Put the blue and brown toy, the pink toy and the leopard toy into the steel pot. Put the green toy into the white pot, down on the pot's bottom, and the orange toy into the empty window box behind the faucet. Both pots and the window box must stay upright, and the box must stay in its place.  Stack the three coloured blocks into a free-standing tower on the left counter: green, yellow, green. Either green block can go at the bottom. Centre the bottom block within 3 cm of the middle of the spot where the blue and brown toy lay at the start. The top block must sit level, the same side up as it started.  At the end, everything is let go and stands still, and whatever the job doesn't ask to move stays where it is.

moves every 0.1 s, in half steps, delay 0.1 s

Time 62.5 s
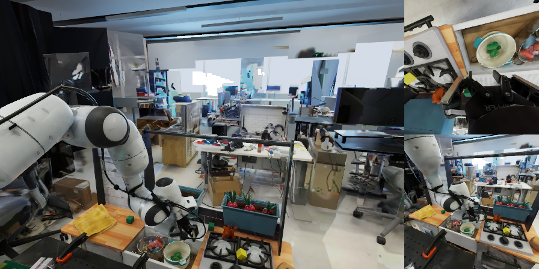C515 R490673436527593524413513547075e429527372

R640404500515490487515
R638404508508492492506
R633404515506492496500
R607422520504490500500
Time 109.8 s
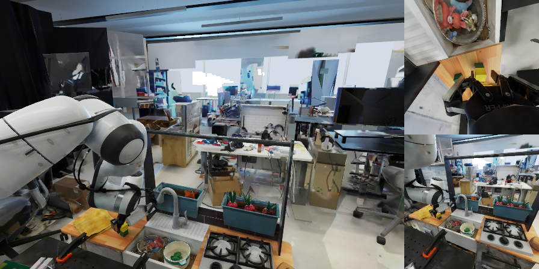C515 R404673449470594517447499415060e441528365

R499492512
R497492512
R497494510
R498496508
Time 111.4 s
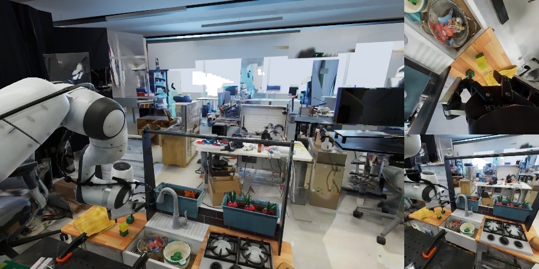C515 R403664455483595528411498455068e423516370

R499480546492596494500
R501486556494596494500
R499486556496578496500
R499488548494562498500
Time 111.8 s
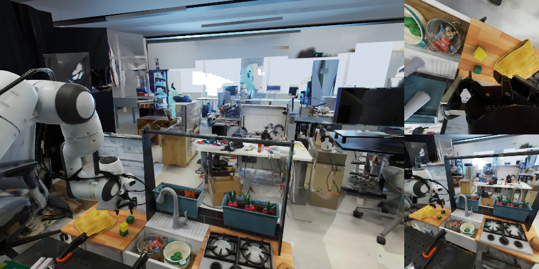C515 R403660461500596529400500500068e401512374

R500496532494538500500
R507506516494524500500
R510512507494514500500
R508516500494510502500
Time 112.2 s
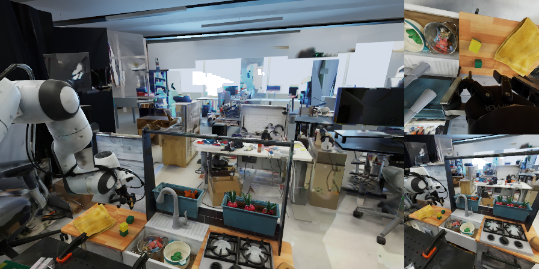C515 R402657466505596529402500518068e391513375

R502516500494508502500
R496514502496506502500
R496510504496504500500
R496508502
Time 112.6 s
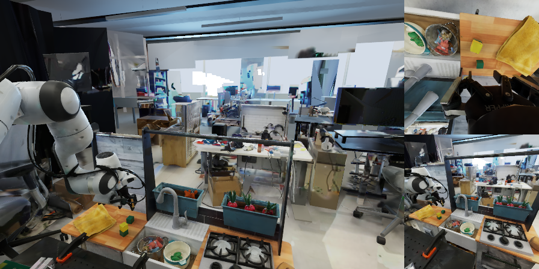C515 R403659466506596527402500520068e391513375

R496504502
hold
hold
R504498498
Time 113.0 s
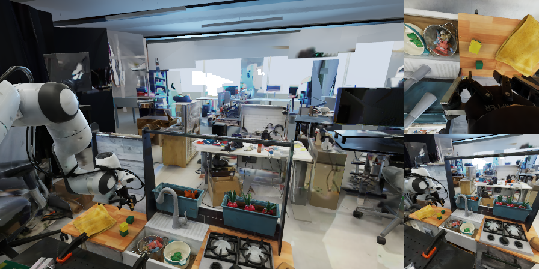C515 R402659467506596526402501521068e390514376

R504498498
hold
hold
hold
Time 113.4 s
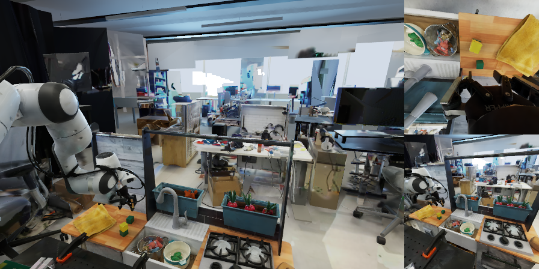C515 R403659467507596526402501521068e390515376

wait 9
R497524512490500503500
R499550524482502505500
R500576542478502507500
R503596558480504507500
R505600556490502505500
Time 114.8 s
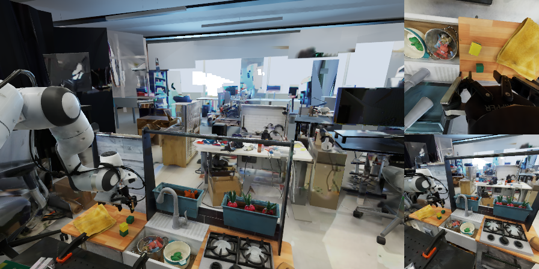C515 R402664467505599516402501522068e390518377

R505596548
R502582536
R500566528
R499548520
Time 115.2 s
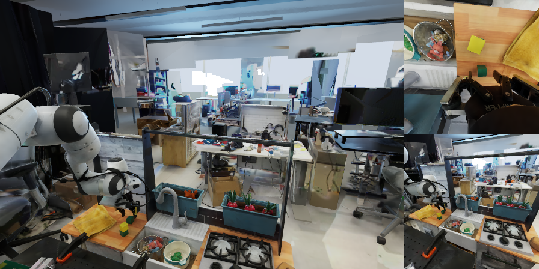C515 R403675471504599513402501522068e391530382

R499534512
R499524510
R499516510
R499512512
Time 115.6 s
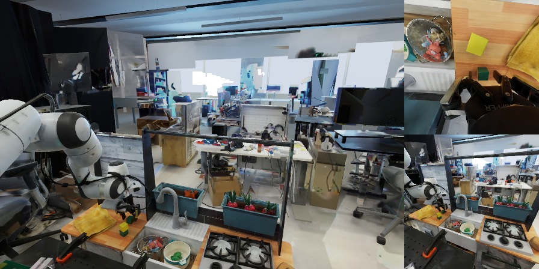C515 R403679472504599512402501522068e392534383

R499510512
R499510510
R500510508
R500508506502502500460
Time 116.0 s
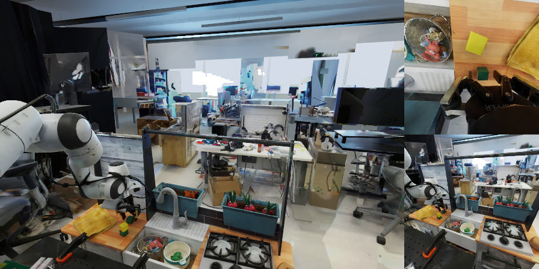C515 R403680472503599513402500522068e392535383

R500506506502500500460
R500502504502500500460
R500500504502500500460
R500498502500500498460
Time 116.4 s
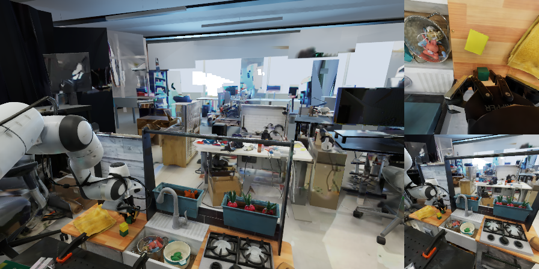C515 R403681473503599513403500522040e393536383

R500498500500500498464
R500498500500500498470
R500498498500500498470
R500498498500500498470
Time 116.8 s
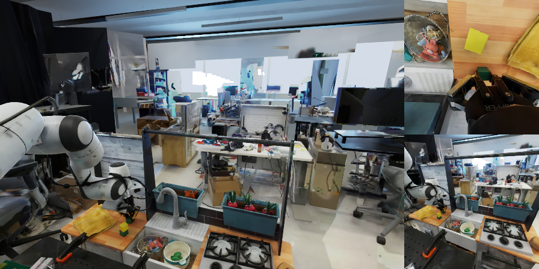C515 R403681473503599513403500522029e393537383

hold
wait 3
R504500496
R506500496
R504500496
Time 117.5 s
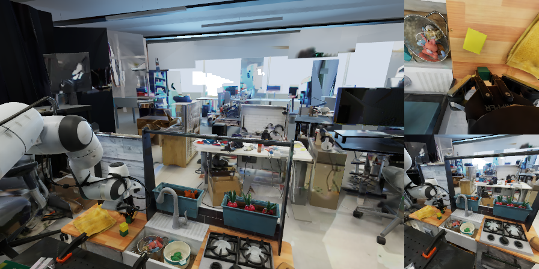C515 R403681473503599513403500522029e392536383

R502500496
hold
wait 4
R498474496500506502490
R498450494500510502490
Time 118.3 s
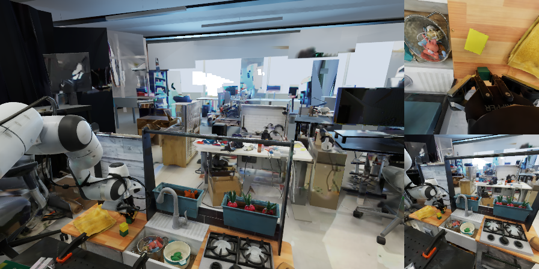C515 R403681473504599513403501523029e392536383

R488412469500522502490
R475382443498534502490
R475370410498542502490
R476370384496548504490
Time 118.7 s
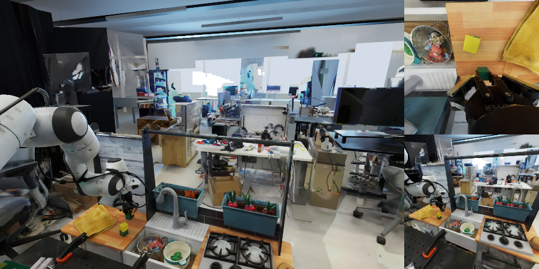C515 R402670470506599514407501536029e389526380

R495398380496540504490
R512426385498532504490
R521456409498522504490
R524474433500514504490
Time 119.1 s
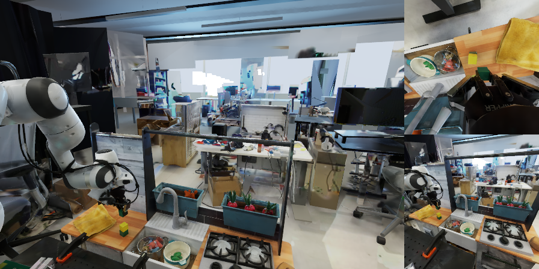C515 R402659458508599512414501550029e384512374

R512484461500508504490
R501488480500504504490
R494488492
R494488500
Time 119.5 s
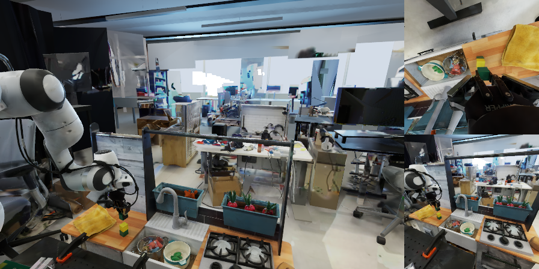C515 R405658451509599511416502554029e384508372

R494488502
R494488502
R494490502
R494494500
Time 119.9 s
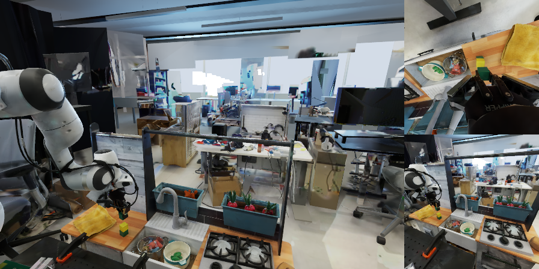C515 R405657451509599511416501555029e384507371

R494498498
R494500498
R496502498
hold
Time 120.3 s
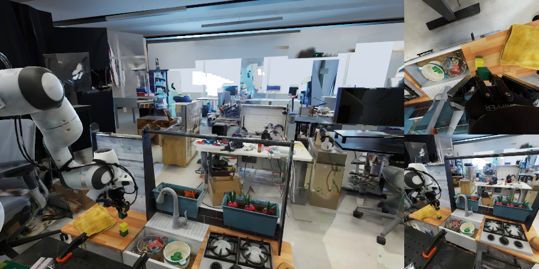C515 R404656451508599511416500555029e385506371

hold
hold
hold
hold
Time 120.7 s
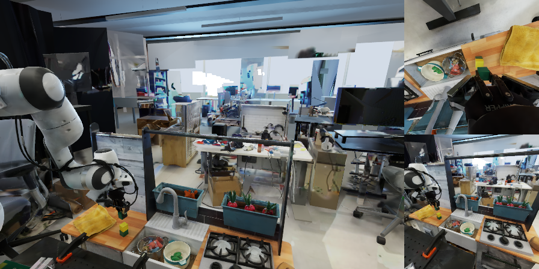C515 R404656451507599511416500554029e385506371

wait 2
R498512500
R500524500
R500536500
R502546500
R504550502
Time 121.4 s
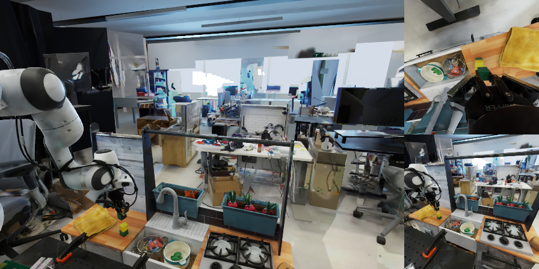C515 R403658450506599510416500554029e385507371

R506548508
R505538514
R507530518506500498490
R507524520506500498490
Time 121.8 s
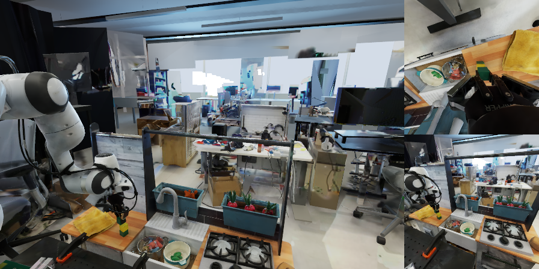C515 R403662448506600508416501554029e386509373

R507520520506500496490
R507520520506500496490
R505522520506500496490
R505522518506500496490
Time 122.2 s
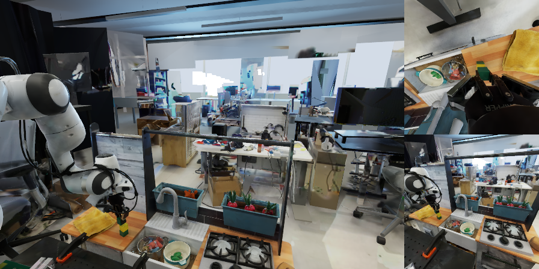C515 R403662448506599508416500554029e386510373

R505522516506500496490
R505520514
R503518512
R503518512
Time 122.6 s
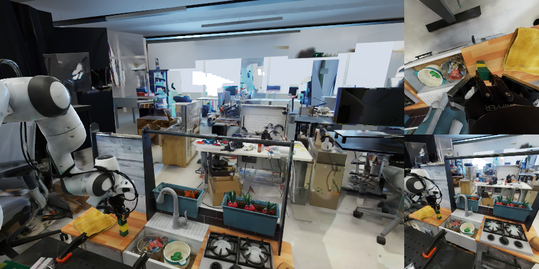C515 R404664449506599509416500554029e386511374

R503518512
R503516512
R503514512
R503512512
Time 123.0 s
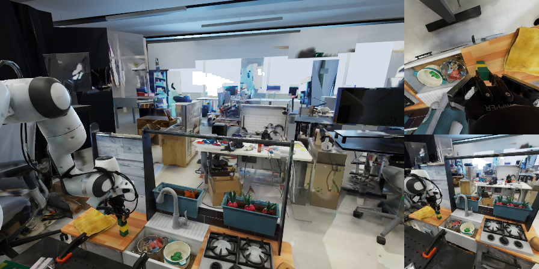C515 R404665449507599509416501554029e386512374

R503512512
R501510510
R502508506
R500504504
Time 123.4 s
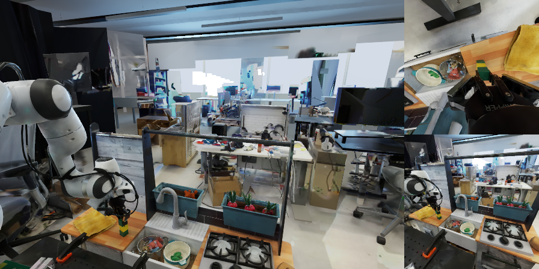C515 R404666450507599511416500554029e386513375

hold
hold
hold
hold
R500500498500502500538
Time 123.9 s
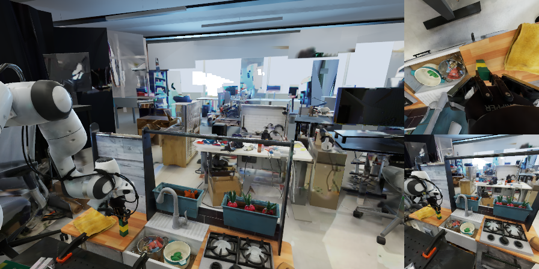C515 R404667451507599511416500554029e386514375

R500500498500502500538
R500500498500500500538
R500500498500500500530
R500500498500500500520
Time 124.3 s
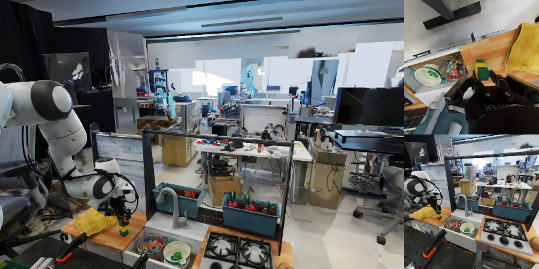C515 R404667451507599511416500554051e386514375

R500500498500500500511
hold
hold
hold
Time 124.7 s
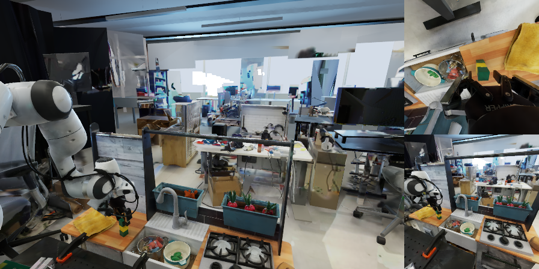C515 R404667451507599511416500554067e386513375

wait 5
R500476498
R500452498
R498414494
R499382486
R500376472
R496384456492500500500
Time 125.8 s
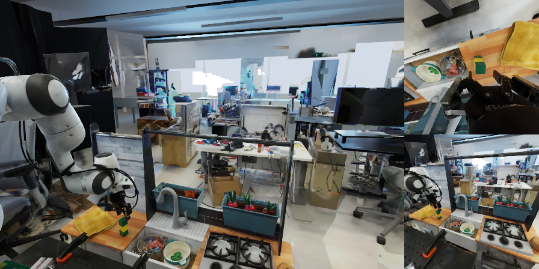C515 R404656453507599515416498555067e385507371

R497410446492500500523
R497432444492500500523
R499452448492500500519
R501464452492500500510
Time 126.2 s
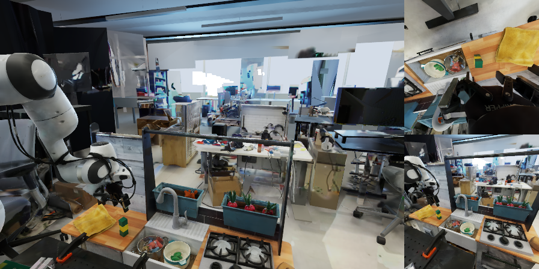C515 R403646449507599514416498554088e385499365

R502472464492500500500
R501478474492500500500
R501480480494500500500
R501482484494500500500
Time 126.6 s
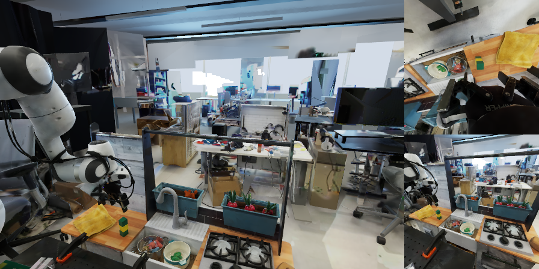C515 R403645446507599514416498555089e385496363

R503484484494500500500
R503484486494500500500
R501484488
R500486492
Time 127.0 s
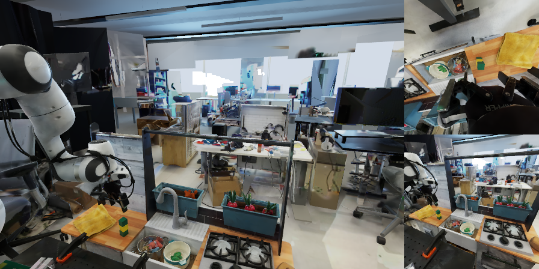C515 R404644445507599512416499555089e385495362

R498492494
hold
hold
R502506502
